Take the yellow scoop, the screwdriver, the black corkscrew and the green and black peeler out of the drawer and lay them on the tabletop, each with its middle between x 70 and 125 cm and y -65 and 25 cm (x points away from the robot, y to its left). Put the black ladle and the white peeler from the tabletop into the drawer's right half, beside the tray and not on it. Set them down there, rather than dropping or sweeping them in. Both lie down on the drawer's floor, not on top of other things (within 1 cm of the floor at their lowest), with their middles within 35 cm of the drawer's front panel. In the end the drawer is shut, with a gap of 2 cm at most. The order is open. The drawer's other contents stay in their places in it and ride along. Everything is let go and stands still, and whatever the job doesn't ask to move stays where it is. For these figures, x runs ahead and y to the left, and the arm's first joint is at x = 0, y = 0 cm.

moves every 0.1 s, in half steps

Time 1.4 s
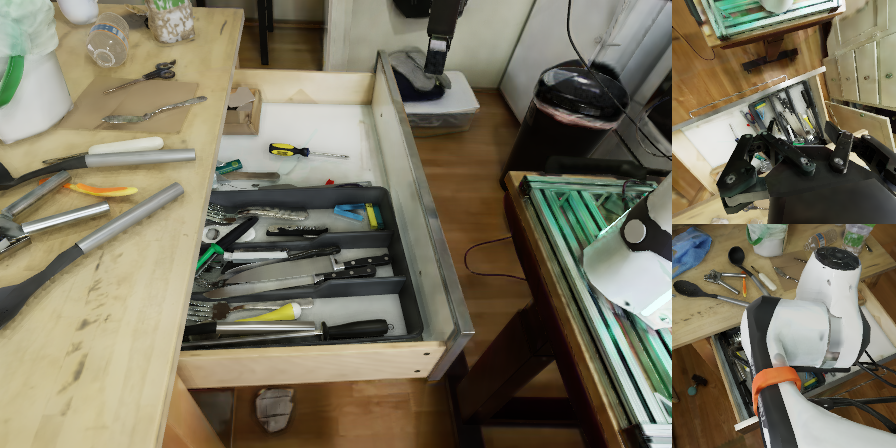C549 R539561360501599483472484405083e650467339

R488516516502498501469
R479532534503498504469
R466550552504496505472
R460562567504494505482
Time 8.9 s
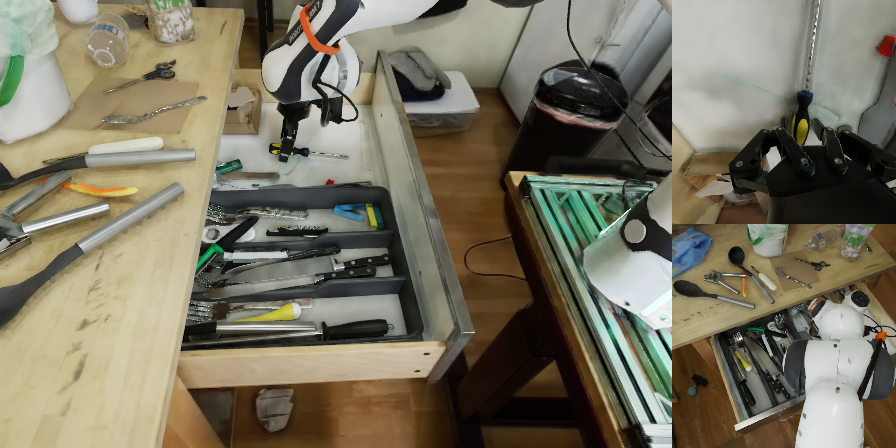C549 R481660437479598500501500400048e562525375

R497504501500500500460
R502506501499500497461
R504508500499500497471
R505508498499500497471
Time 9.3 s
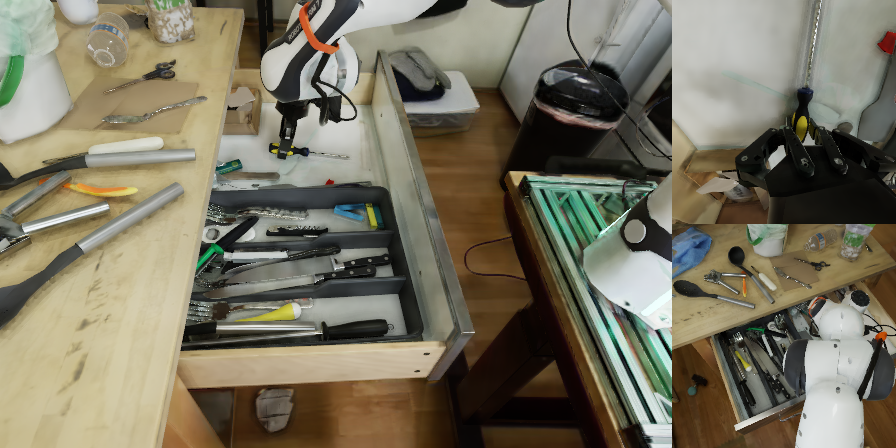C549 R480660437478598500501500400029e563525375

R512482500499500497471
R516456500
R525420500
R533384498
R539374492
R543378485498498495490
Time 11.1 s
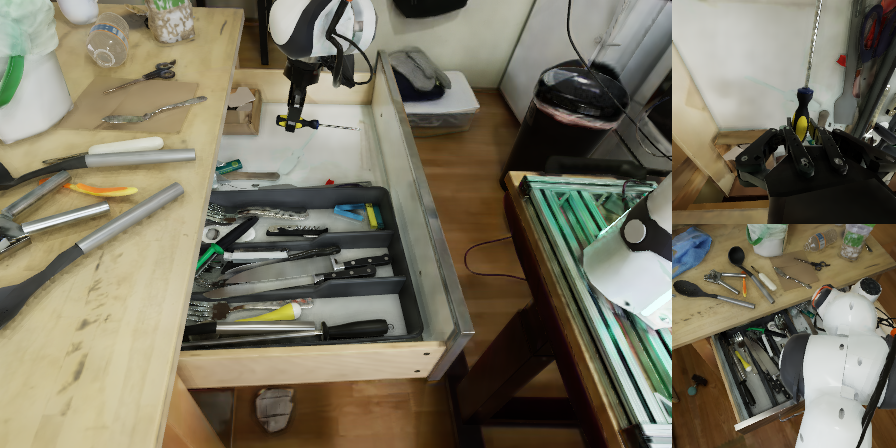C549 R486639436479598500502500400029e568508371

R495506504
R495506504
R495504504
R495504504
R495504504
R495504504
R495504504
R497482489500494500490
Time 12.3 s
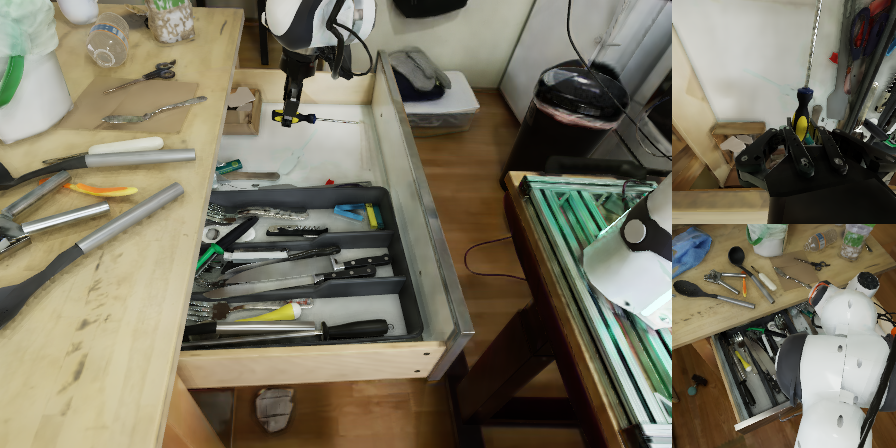C549 R484631432480598500507501400029e571502368

R532344399497472501490
R535384421497478501490
R540390417498476499490
R540392412498474499490
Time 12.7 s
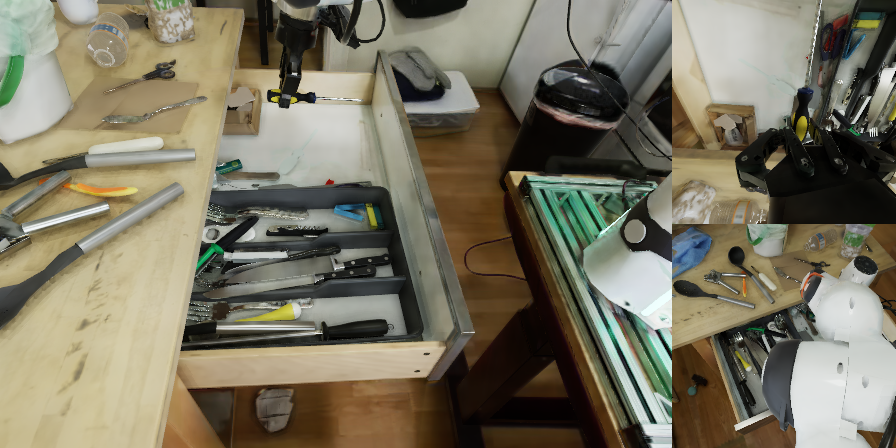C549 R484613421480598497516500401029e578489361

R526392393498470499490
R513388374499468502490
R502408375499470502490
R496432381499472502490
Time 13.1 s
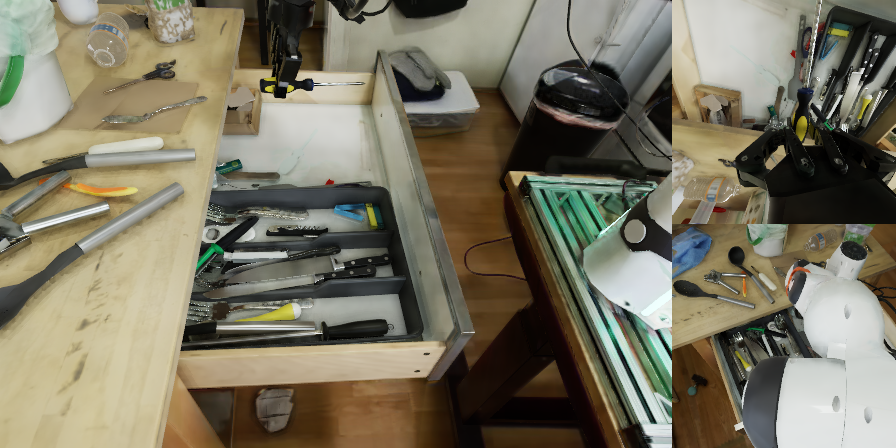C549 R483599406481598494529500404029e585481355

R491454389499476502490
R497472420500482500490
R489482425500484500490
R483488424498486499490
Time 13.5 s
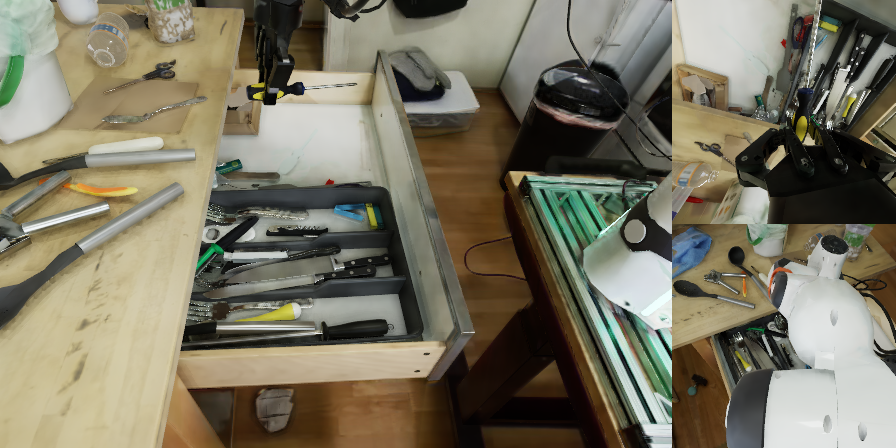C549 R480595394481598493537501407029e588479351

R476488413497484501490
R479488426497488501490
R473488425499486502490
R467488424499486502490
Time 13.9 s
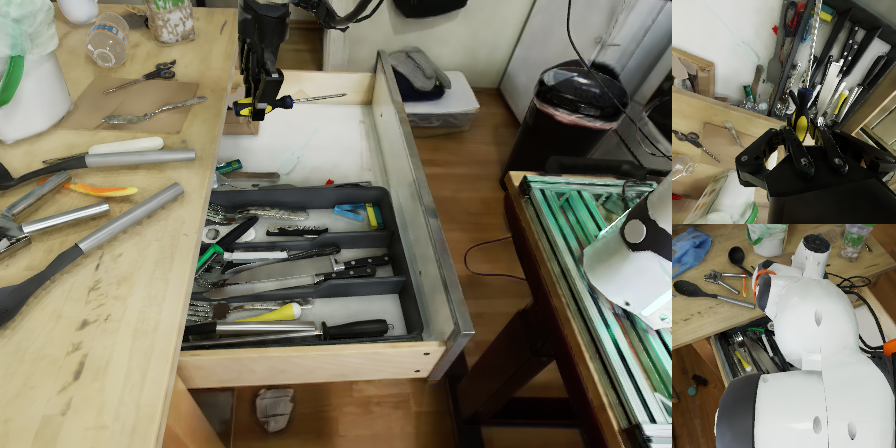C549 R476595382482598491544500410029e587479348

R459488417499484502490
R464488434499488502490
R462492433500488500490
R459496431500488500490
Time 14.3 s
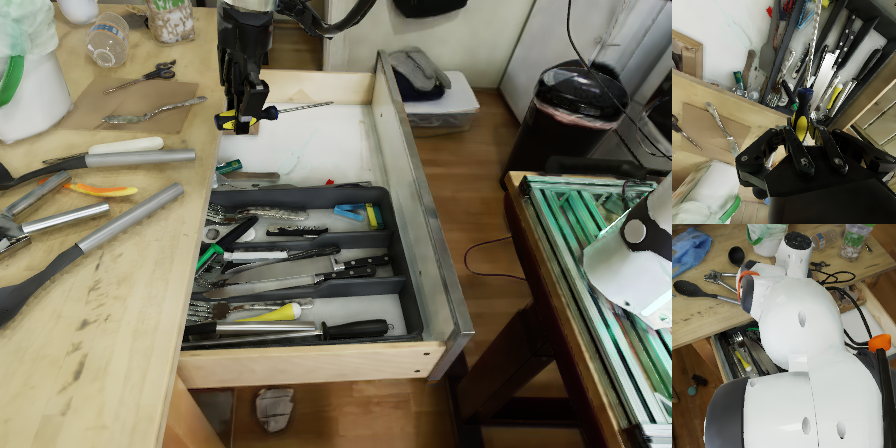C549 R472594371482598490550500413029e586479346

R453500421500486500490
R458500433498488499490
R457500430498486499490
R454500431498486499490
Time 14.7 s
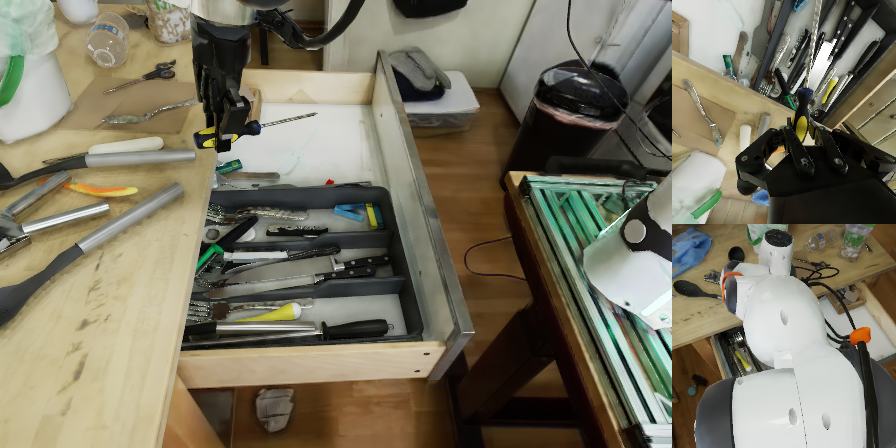C549 R466594360483598489555500417029e583481344

R450498421500484500490
R457498434500488500490
R454500431499488502490
R452500427497486501490
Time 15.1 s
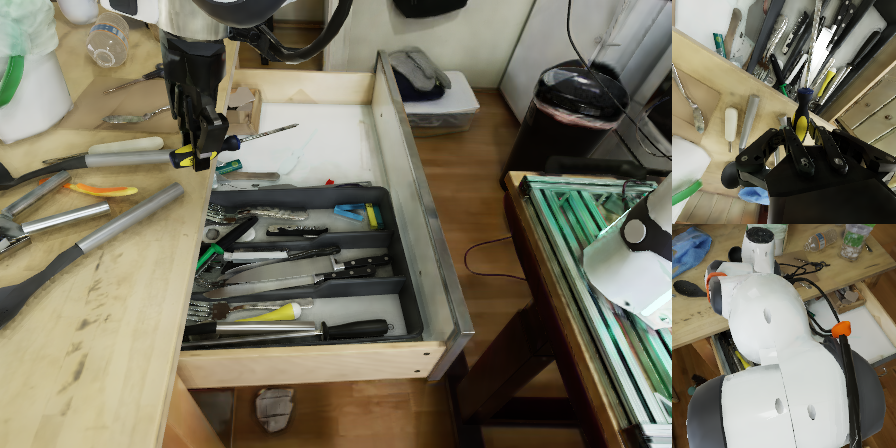C549 R461594350484598488561500420029e580483341

R448500420498486499490
R457500434498488499490
R454500431500488500490
R452500427499486502490
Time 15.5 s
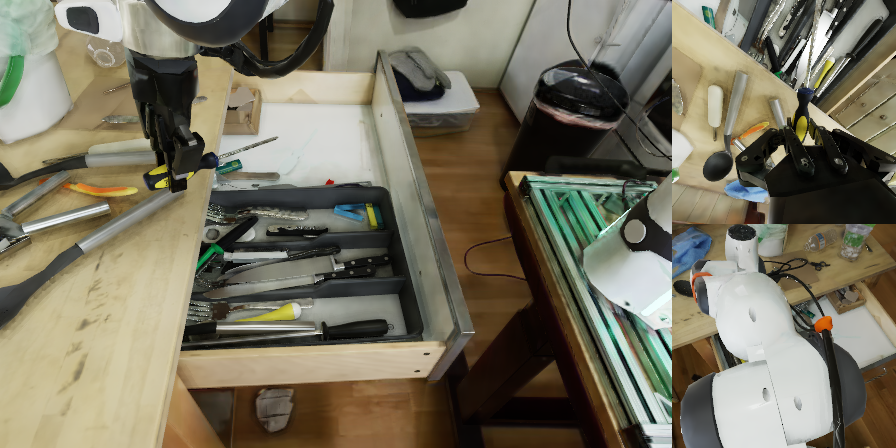C549 R455594339485598487565500424029e576486339

R448498418499484502490
R456498432497488501490
R454498431498488499490
R452500427498486499490
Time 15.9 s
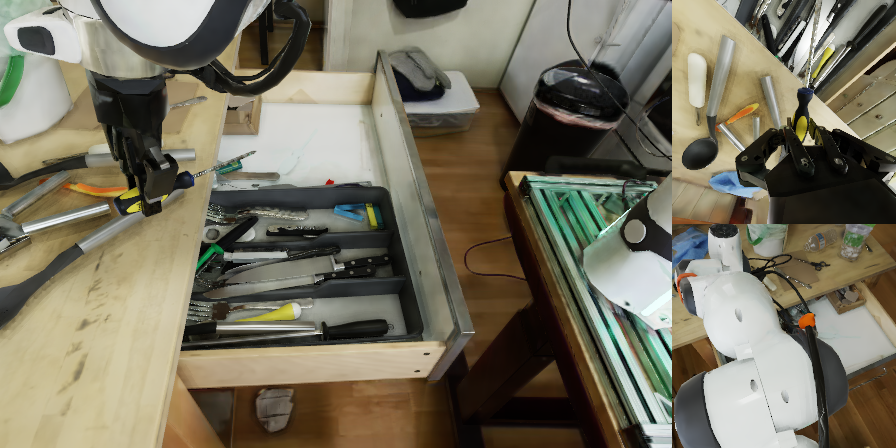C549 R451594330485598486570500428029e573489337

R445500419498484499490
R452500430497488501490
R451504429497488501490
R450508426499488502490
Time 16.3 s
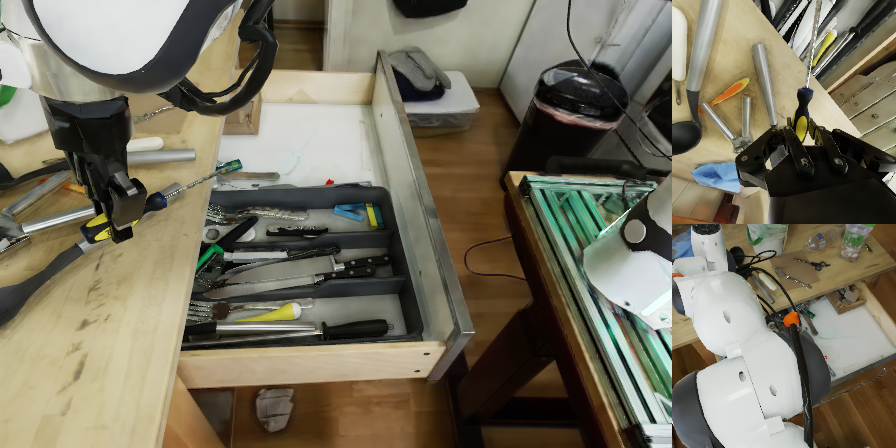C549 R445595318486598485575500433029e568495333

R446510417500486500490
R454508431498488499490
R457528434497490501490
R460542445497492501490
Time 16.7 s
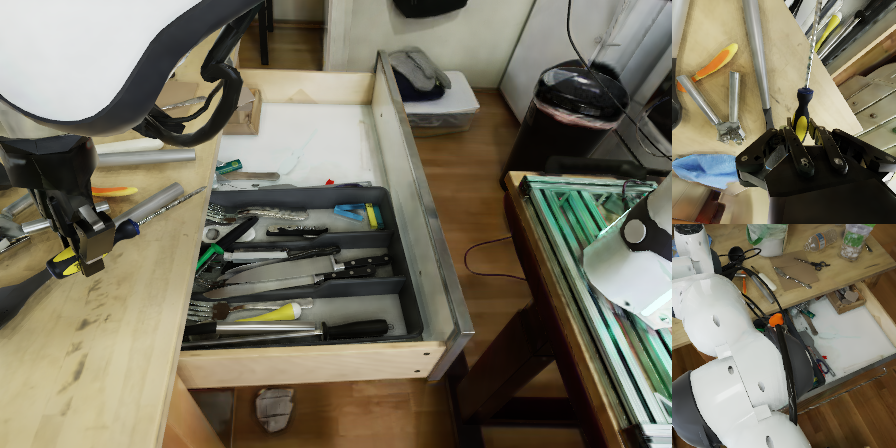C549 R440596309487598485578500437029e564501330

R464550450497494501490
R471540461
R476536468
R479528477
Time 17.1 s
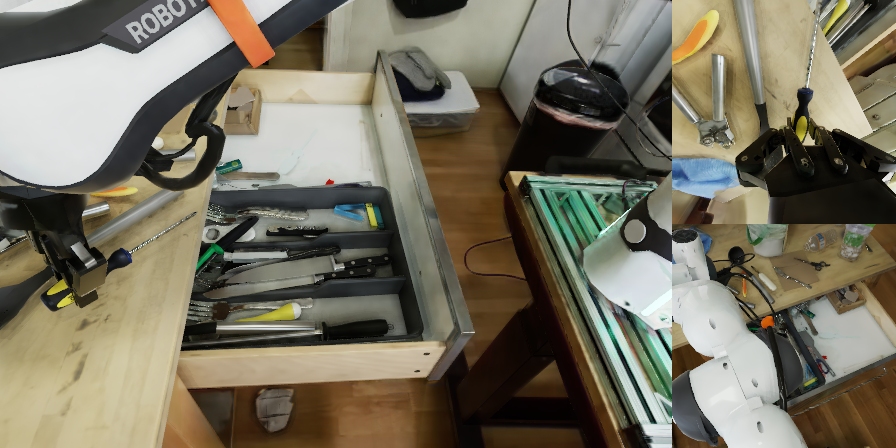C549 R438604303489598485579500439029e560507328

R480526479
R481524480
R483518481
R484516484
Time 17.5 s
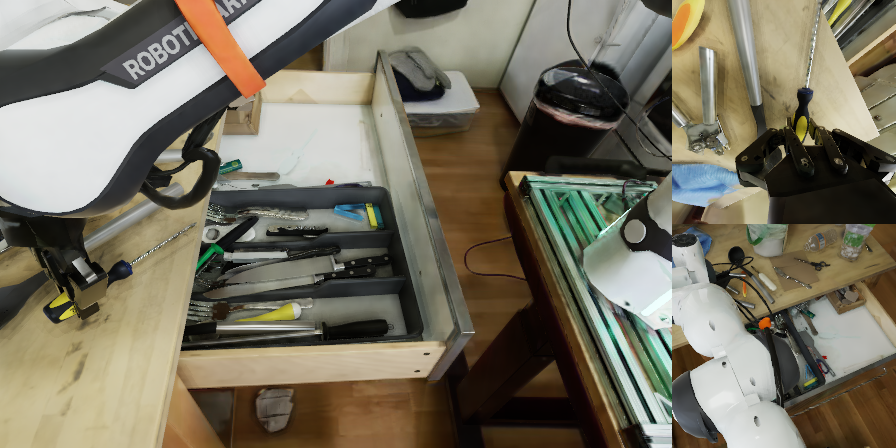C549 R437609302489598485579499439029e558511327

R485514487
R485514487
R485514487
R486510488
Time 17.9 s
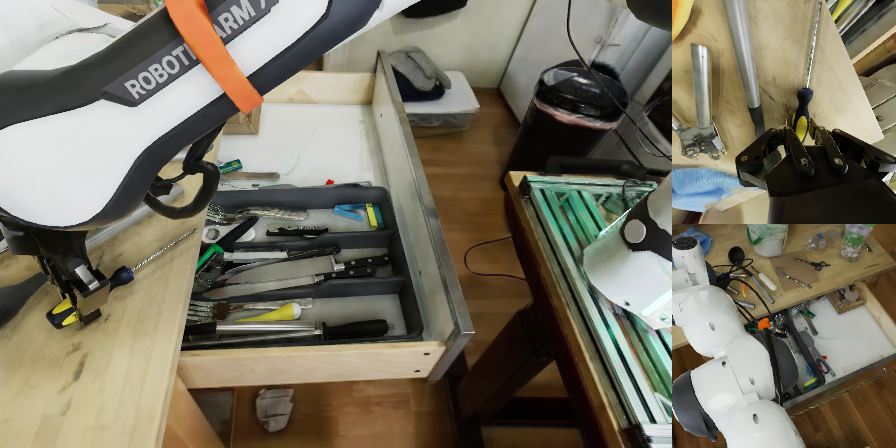C549 R437611302490598485579499439029e557512327

R485504489
R487504490497500505515
R487506490497500505515
R488506489497500505515
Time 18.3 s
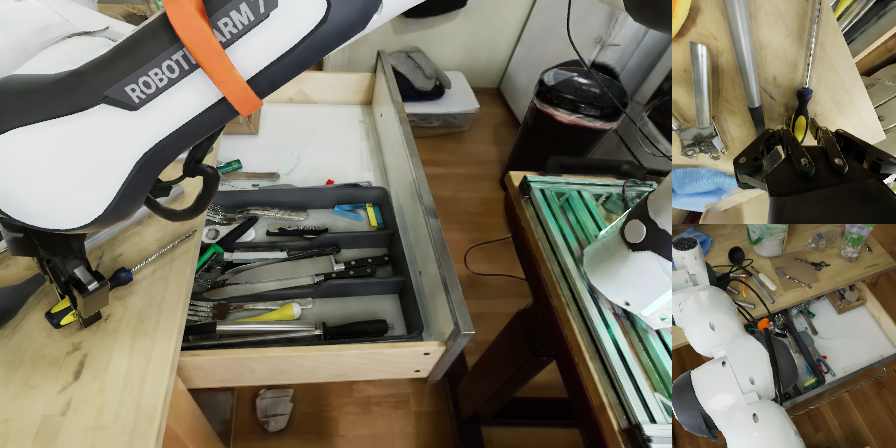C549 R436612301489598485579499439040e557513327

R490504490498500503508
R490504490
R490502490
R490502490
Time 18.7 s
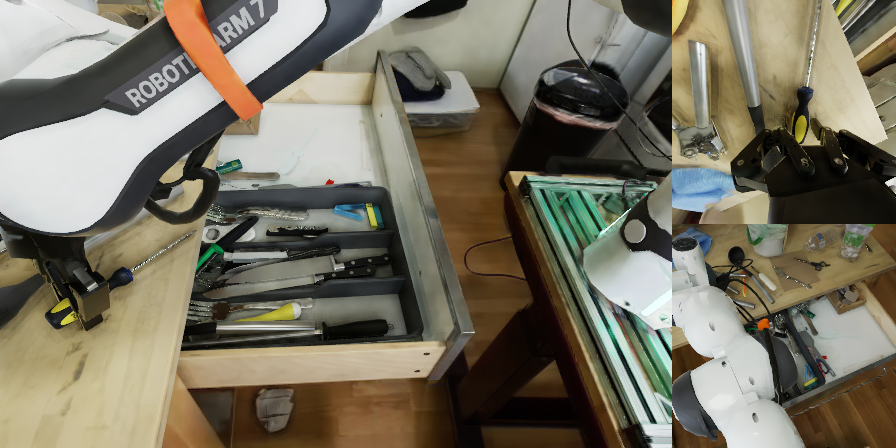C549 R436612301489598485579500439044e557513327

R491502492
R494502494
R497502498
hold
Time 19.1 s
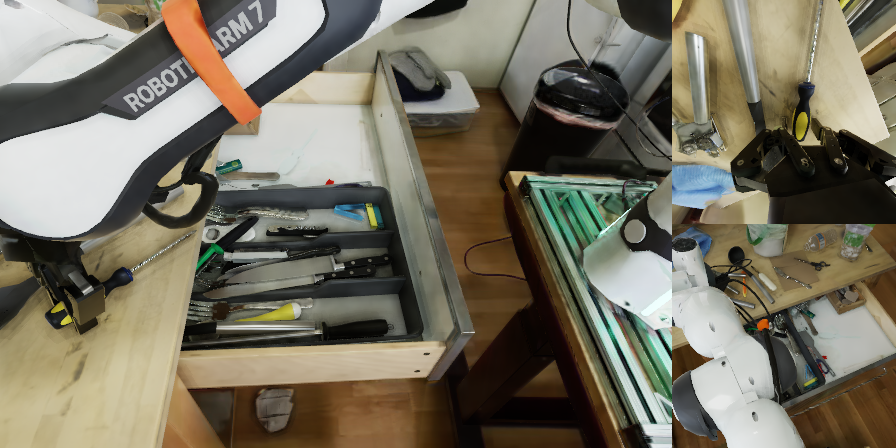C549 R435612300488598484579500439044e557514327

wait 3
R503474504
R503448504
R503410520500502500490
R505378535500506500490
R507390561503518499493
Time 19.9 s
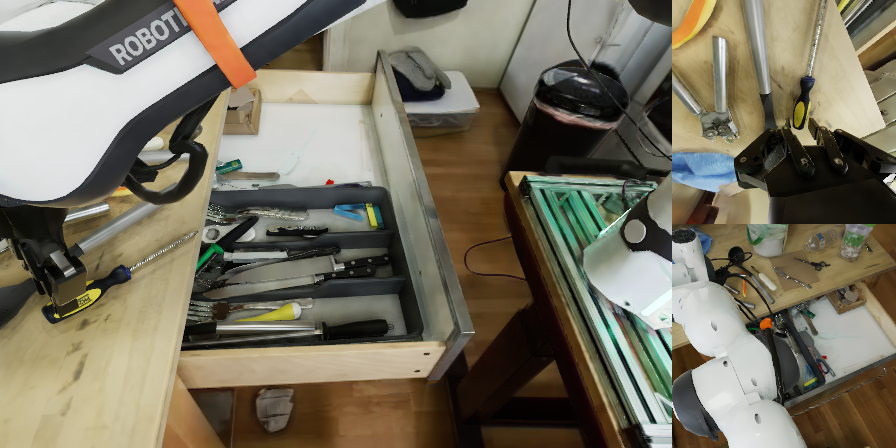C549 R432603302484597484578502437034e558511328

R506416584504528500500
R509450586505530498500
R512476589507532499500
R511486591507534499500
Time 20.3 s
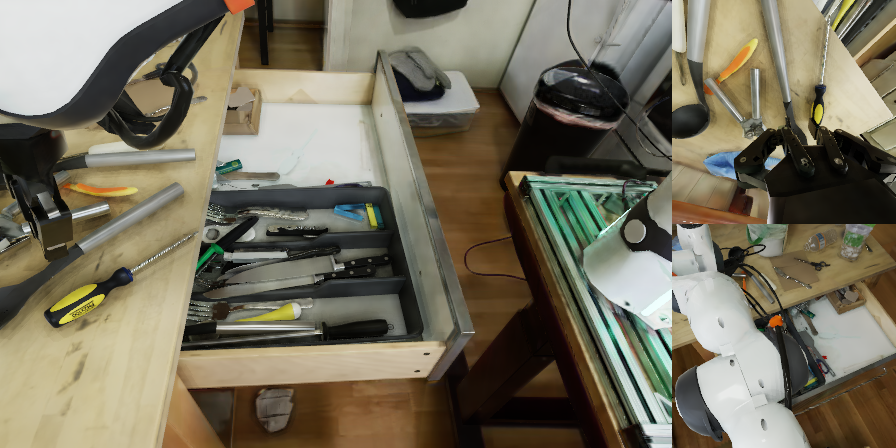C549 R429595315480597488567504426034e559508331

R507486593508536502500
R505482597508536502500
R504480599507536504500
R503478596507536504500
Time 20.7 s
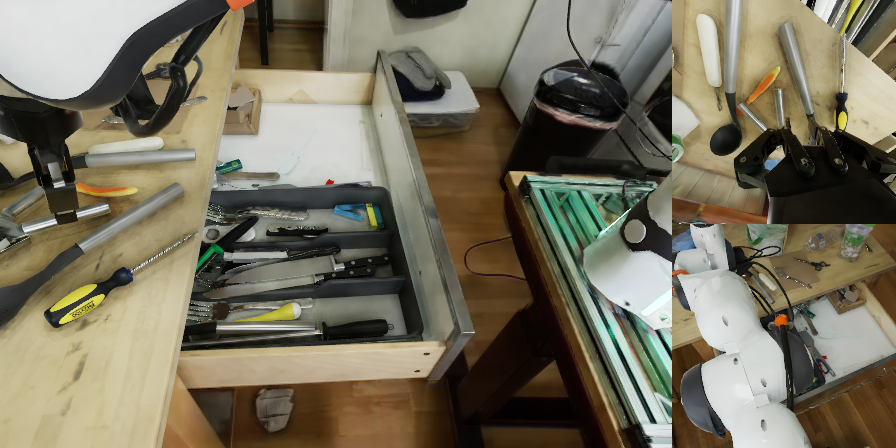C549 R426595329476597495552508415034e559508333

R503480596507536504500
R502482595507538504500
R500484594507536504500
R497490590505528503500
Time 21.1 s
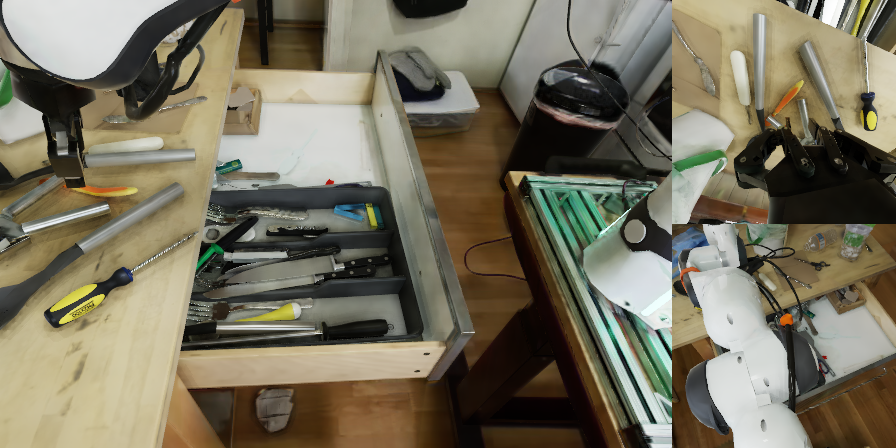C549 R425594343474596502536512407034e559508335

R495496582503520502500
R494500572503514502500
R491500561503510502500
R489498549502508501500
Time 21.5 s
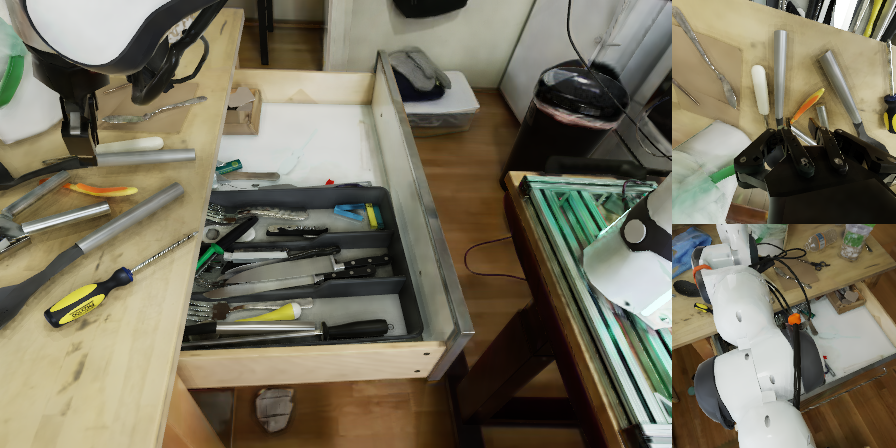C549 R424595354473596505529513405034e558509338

R491494529
R492494523
R494494519
R495494520
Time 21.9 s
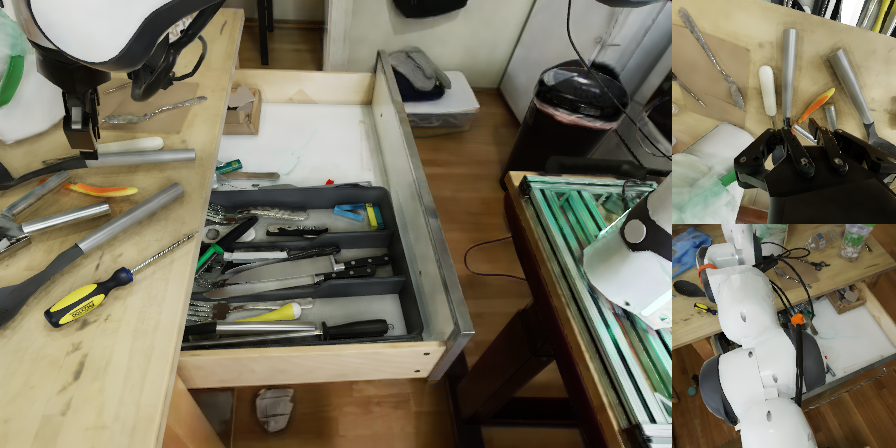C549 R423596357473596506527514405034e558511339

R496494523
R499494522
R499494522
R501494519
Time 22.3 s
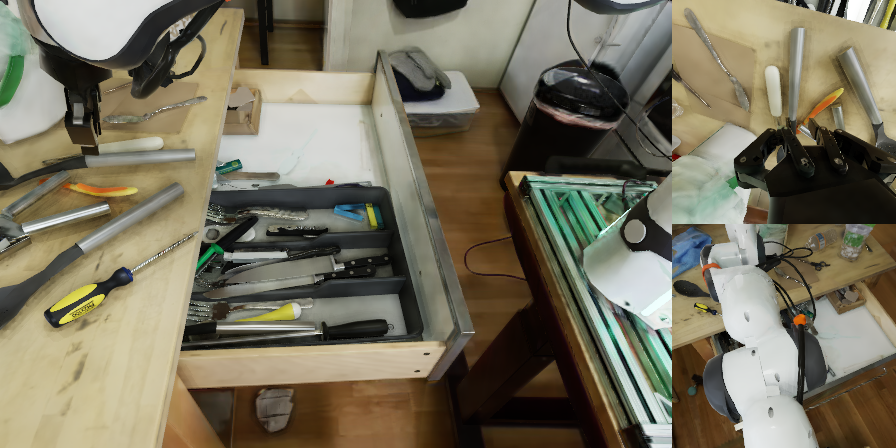C549 R422596361472596507526514404034e557512340

R503494511
R504492505
R506490501
R507490499
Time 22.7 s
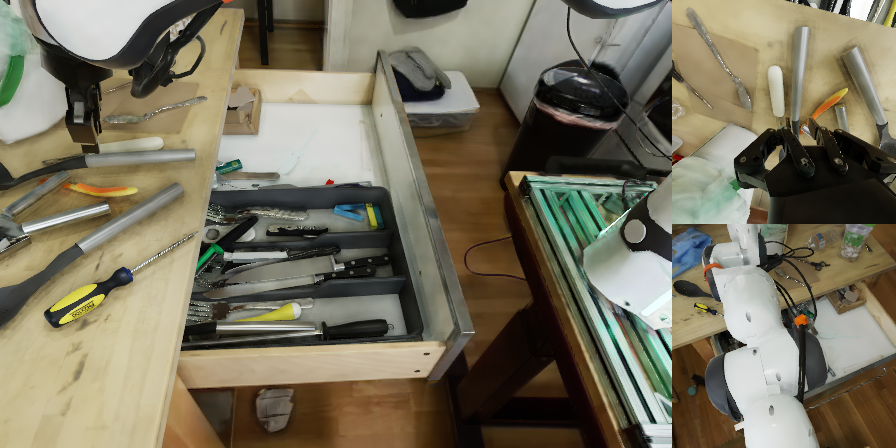C549 R421596362472596507525514404034e556513341

R507490499
R506490501
R506494501
R504496500
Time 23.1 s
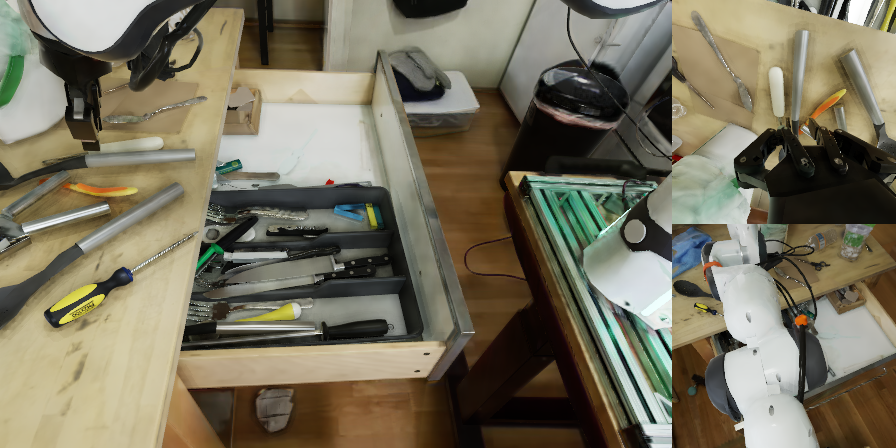C549 R422595362473596507526514405034e556513341

hold
hold
hold
hold
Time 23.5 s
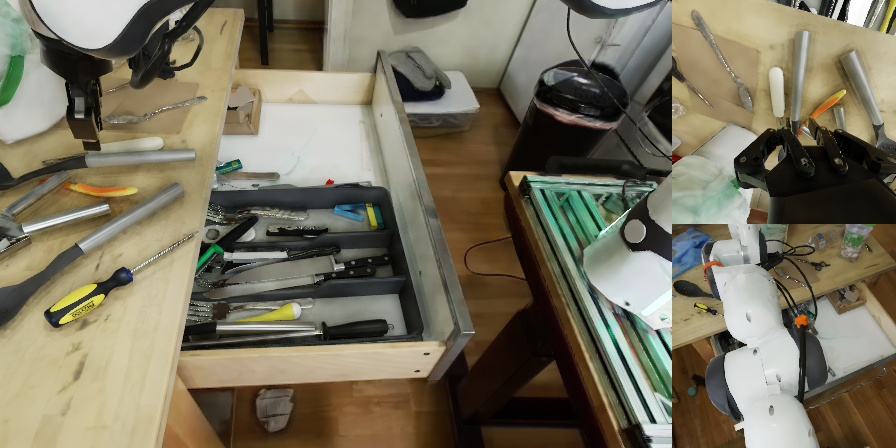C549 R422595362473596506527514405034e557513341

hold
R516504504502502492500
R532508509504502484500
R543518517508504477500
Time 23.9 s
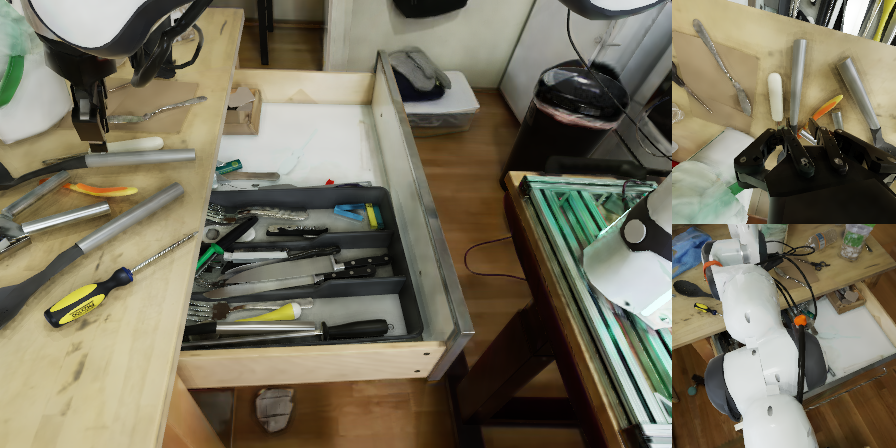C549 R425597362478597506528512405034e556513341

R547526522510506474500
R528542523511506481500
R508558523510504490500
R493562521508504498500
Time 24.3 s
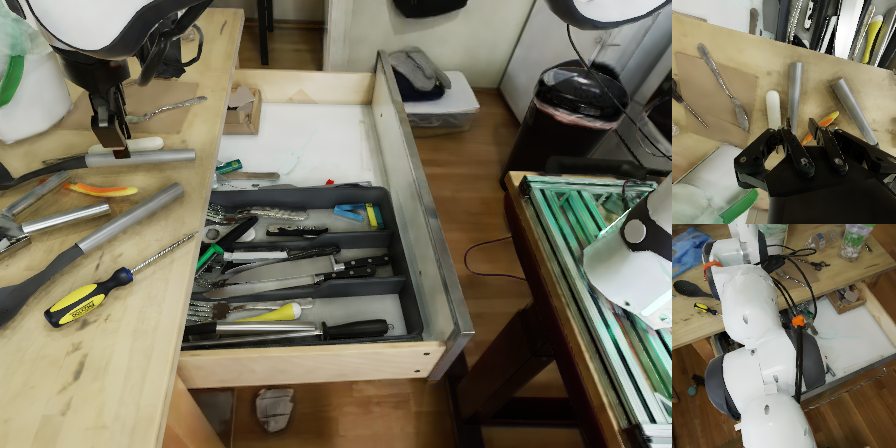C549 R431601364488599508528511405034e556515340

R487558518507504499500
R483548518508504502500
R479538518507504504500
R480528516506504506500
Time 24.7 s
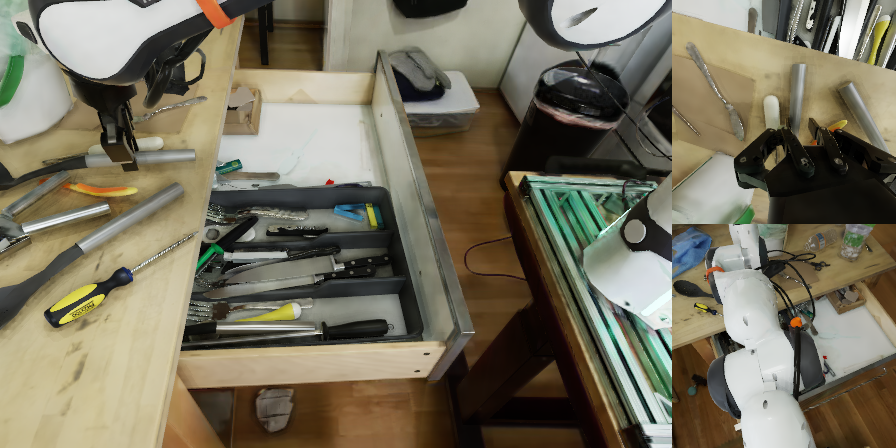C549 R431607364490599508529511405034e554518340

R482524515506504506500
R483516514504506505500
R483510514504506505500
R483508514504506505466
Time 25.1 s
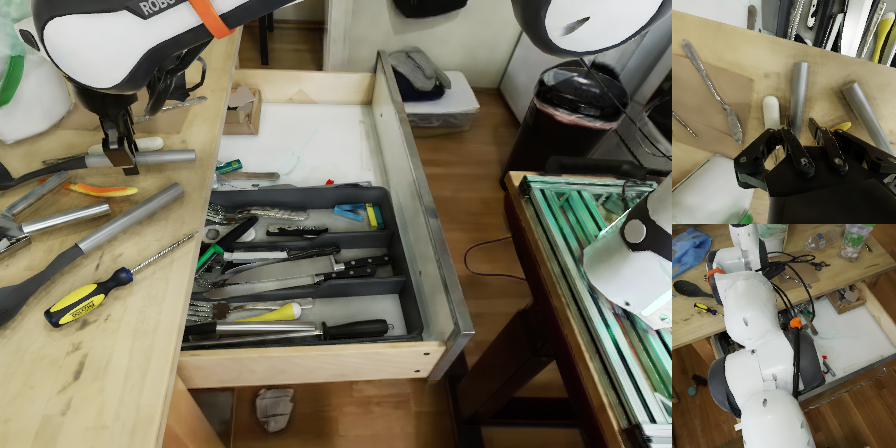C549 R431609364490599509529511405032e554520341

R485510514504506505466
R486510513504504505469
R490510506503502502479
R492510502502502501480
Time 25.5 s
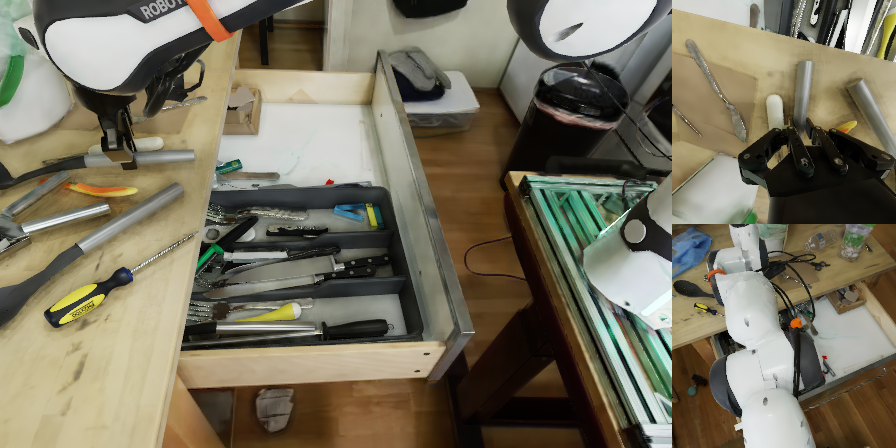C549 R429609366489599510527513405020e554521341

R495510502502502501480
R497490501502502501480
R502470501
R504440500
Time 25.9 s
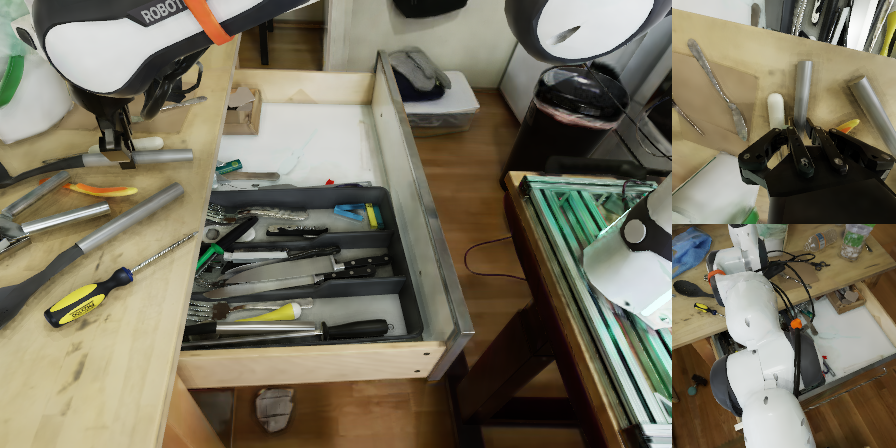C549 R429608366488599512527515405020e554521341

R507412499
R513402498
R520404497
R522430498
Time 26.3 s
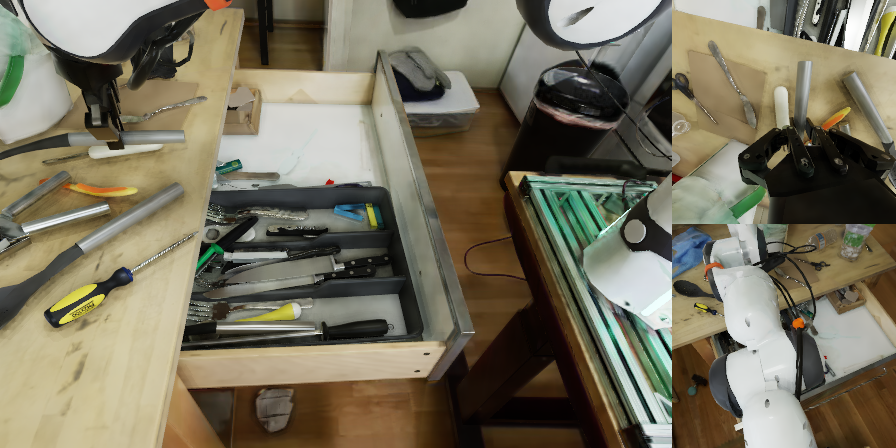C549 R427600367486598512526515405020e554519341

R522454498
R520474497
R520482497
R519482495
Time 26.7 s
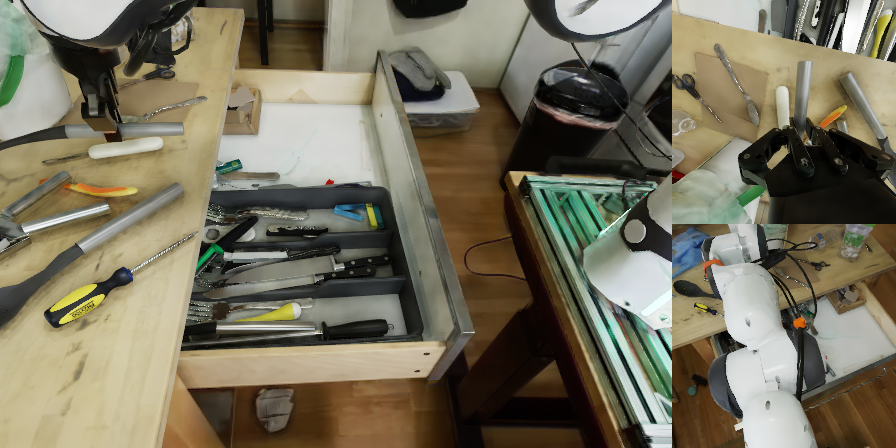C549 R428596367487598512526515405020e555517341

R518482496
R516482495
R514484496
R512490495
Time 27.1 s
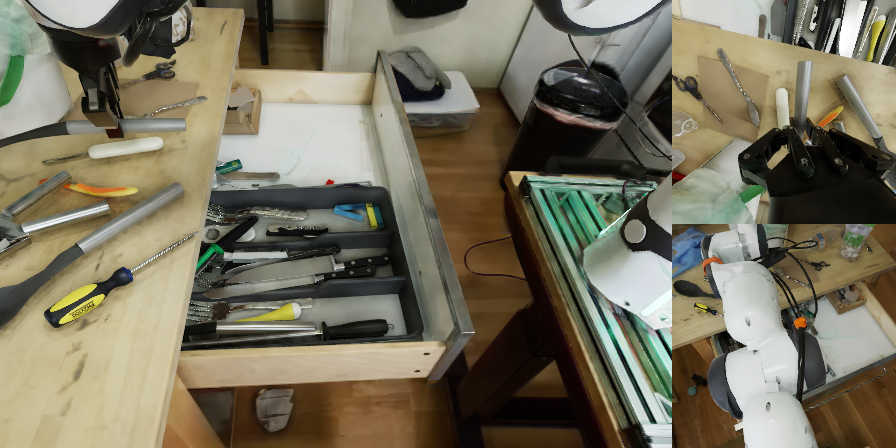C549 R429594367488599512526515405020e555516341

R509498496
R505502496
R502504497
hold
